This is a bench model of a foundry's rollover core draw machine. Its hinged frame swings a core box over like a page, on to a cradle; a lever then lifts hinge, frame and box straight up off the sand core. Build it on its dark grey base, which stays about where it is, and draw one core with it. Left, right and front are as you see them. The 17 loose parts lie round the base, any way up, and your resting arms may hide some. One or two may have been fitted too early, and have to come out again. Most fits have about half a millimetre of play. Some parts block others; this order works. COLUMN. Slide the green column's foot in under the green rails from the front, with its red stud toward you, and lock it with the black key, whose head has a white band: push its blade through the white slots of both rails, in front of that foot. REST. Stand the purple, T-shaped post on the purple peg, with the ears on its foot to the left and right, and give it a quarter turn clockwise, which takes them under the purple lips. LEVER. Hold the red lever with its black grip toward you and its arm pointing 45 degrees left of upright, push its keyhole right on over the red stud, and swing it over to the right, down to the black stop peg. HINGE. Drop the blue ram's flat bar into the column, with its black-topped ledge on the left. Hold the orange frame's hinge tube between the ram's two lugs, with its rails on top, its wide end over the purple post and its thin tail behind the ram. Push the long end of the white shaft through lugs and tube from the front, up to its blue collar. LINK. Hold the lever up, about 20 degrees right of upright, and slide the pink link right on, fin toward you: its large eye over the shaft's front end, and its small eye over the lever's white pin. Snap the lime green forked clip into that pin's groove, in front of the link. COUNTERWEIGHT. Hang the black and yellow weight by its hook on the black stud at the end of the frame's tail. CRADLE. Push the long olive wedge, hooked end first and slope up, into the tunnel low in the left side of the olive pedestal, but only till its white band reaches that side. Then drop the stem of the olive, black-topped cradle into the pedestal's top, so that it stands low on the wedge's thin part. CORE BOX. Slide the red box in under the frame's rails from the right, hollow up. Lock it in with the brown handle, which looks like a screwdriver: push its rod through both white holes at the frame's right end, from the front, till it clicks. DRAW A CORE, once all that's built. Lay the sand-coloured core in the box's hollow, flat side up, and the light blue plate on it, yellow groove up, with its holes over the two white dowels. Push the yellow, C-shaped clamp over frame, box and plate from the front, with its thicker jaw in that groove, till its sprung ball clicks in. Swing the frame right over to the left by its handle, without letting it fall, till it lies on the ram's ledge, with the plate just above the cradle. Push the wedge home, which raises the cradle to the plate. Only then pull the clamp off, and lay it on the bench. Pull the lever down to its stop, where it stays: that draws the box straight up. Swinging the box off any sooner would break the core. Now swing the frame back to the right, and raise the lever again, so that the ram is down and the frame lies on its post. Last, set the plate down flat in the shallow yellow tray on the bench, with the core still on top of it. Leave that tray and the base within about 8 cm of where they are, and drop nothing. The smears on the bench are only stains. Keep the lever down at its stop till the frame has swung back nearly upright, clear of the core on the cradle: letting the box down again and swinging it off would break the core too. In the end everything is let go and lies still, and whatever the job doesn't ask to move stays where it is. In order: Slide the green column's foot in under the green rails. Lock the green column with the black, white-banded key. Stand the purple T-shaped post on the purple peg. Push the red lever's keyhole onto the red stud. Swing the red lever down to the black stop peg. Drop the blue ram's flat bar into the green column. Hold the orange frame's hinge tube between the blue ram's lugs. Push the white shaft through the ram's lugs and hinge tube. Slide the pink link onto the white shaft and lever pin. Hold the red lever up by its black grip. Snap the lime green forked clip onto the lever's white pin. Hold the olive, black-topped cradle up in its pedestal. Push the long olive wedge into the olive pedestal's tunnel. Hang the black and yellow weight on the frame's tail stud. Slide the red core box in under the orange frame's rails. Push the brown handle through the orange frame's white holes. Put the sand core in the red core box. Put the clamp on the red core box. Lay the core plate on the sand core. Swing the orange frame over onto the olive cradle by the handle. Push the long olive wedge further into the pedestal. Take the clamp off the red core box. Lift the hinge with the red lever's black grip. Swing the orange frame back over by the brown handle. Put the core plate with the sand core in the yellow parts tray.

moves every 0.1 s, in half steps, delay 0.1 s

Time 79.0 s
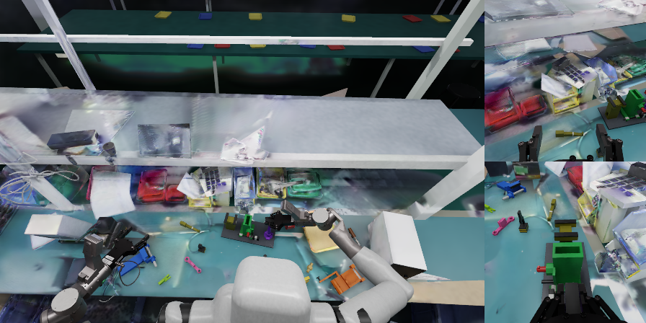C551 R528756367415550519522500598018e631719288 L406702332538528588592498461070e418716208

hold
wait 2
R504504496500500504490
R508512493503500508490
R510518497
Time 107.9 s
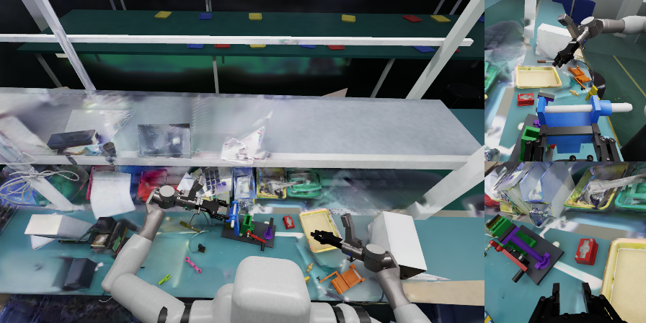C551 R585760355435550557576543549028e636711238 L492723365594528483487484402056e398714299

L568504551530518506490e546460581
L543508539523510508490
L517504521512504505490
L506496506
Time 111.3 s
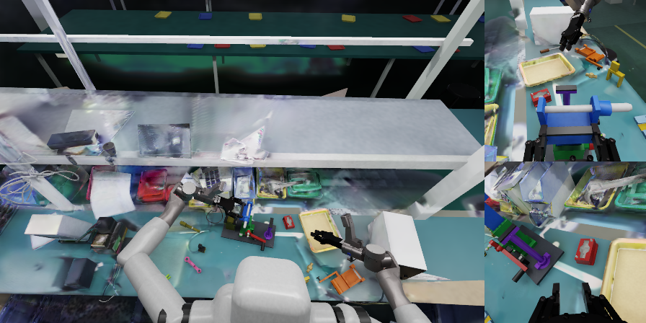C551 R585760355435550557576543549028e636711238 L502745372591535480478500402056e406711312

L500570500
L500560500e513510507
L500540500e507500508
L500528500
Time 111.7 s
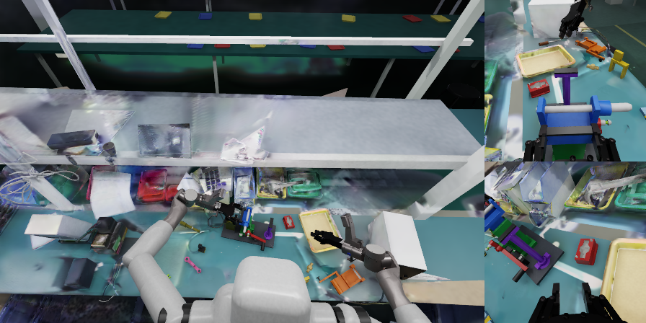C551 R585760355435550557576543549028e636711238 L502756372592534479478500402056e409714313

L502514500
L502508500
L500504500
hold
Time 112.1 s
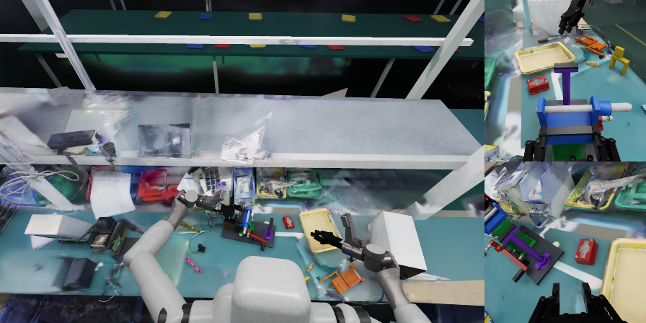C551 R585760355435550557576543549028e636711238 L502758373592534479478500402056e409714313

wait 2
L502502500
L502502500500500498490
L504500500
L504498498502500502490
L504500496e494484502
L502500496502500498490e494486502
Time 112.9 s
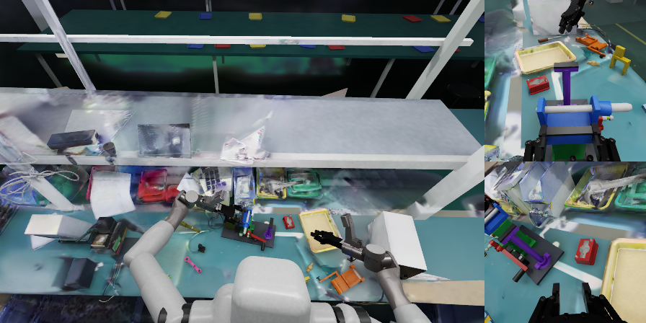C551 R585760355435550557576543549028e636711238 L503758372592535480479500402056e409714313

L500502500
L502504504496500500490
L500500504
L498498500500500500490
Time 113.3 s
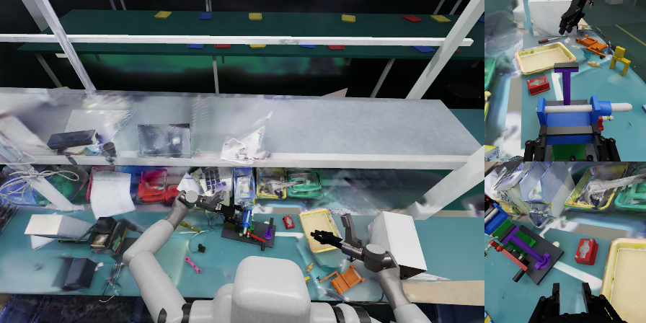C551 R585760355435550557576543549028e636711238 L502758373592534480478499402056e409712314

hold
Le498488502
Le498488504
hold
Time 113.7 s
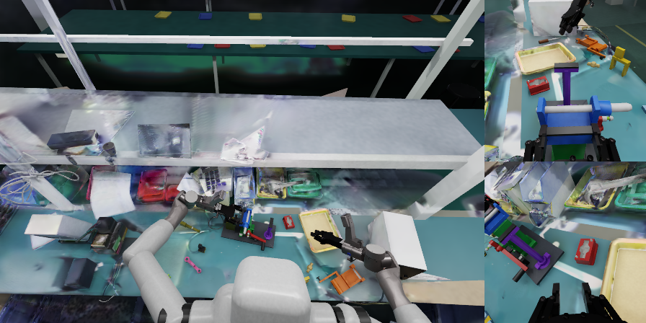C551 R585760355435550557576543549028e636711238 L502758373592534480478500402056e409712314

hold
hold
R508518497500492494500 L500498500500500500514
R514536493497484488500 L500498500500500500510
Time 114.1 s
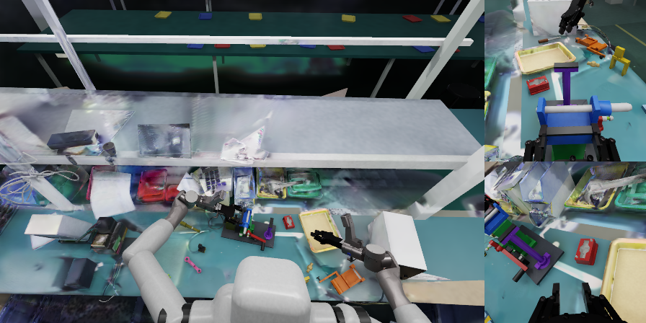C551 R585761354434551556575542551028e637709240 L502758372592534480478500402056e409711314

R531560486496472478508 L480492505502500500508
R543572481498460470508 L463488509
R559568480500454466512 L454476507490492495500
R565556477504450466508 L460466501479484485500
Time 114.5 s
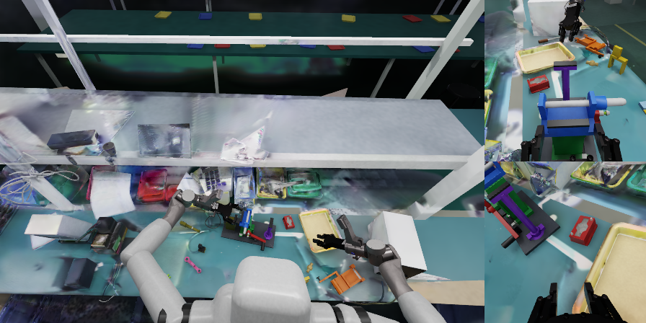C551 R592773350433564537566529570038e641701250 L497754374593531481480498402065e406710312

R569540477508450465512 L475472488465476480495
R568530473508450467508 L492476476454470479495e458500451
R566518471508448469511 L502484468450472479493e458500447
R566514467510448469508 L501490464448474480495
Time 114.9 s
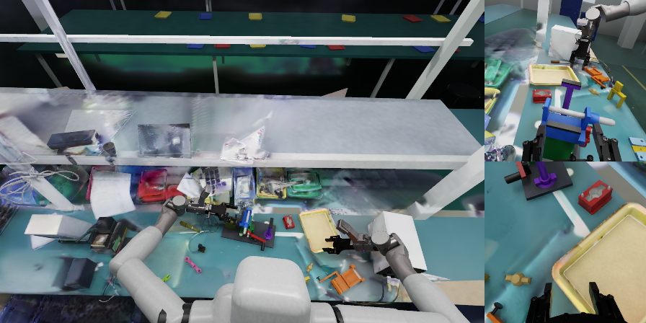C551 R605779344439577517539510592050e644693260 L494747371599512494498471404059e399710303

R562506466512450469511 L501496464447474482494
R556498466514450469507 L501498464445476484500
R548494463514452471510 L503502464445480486494
R539494457514452471507 L504506466445482488495
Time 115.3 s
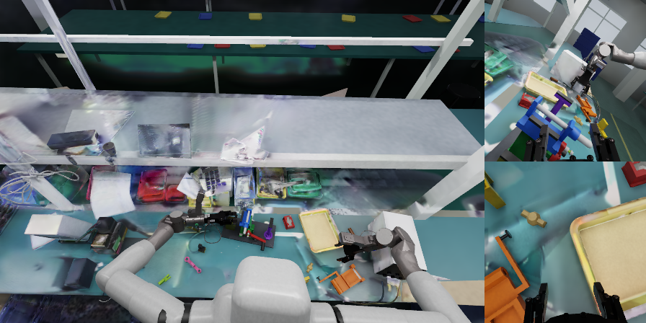C551 R618781335455589503502498600062e643695257 L494746366599500511509436424052e393709293

R532496448514454467508 L502510466441484488494
R526498440514454465505 L501516464441486488500e483502457
R513506427510458465500e483510427 L502522466441488488495e487506463
R510514413503464462500e483492423 L504522470441488486500
